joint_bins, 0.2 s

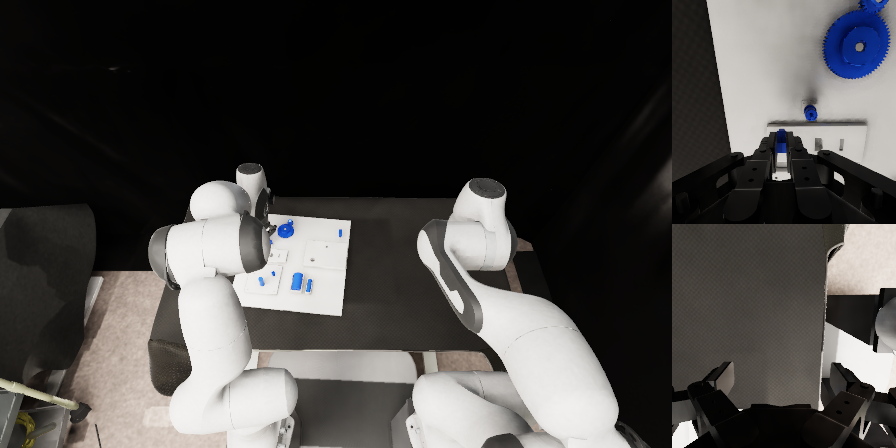R joints -1 -41 0 -154 0 111 45, 320 -251 308, -3 1 -100, -100 1 3, 85. L joints 8 28 -3 -116 8 137 -40, 573 310 67, -11 6 -99, -11 -99 -5, 9. Camera -154 41 1202, 57 0 -82, 0 -100 0

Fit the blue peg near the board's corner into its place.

128 128 128 128 128 128 128 255 127 126 129 124 130 129 126 0
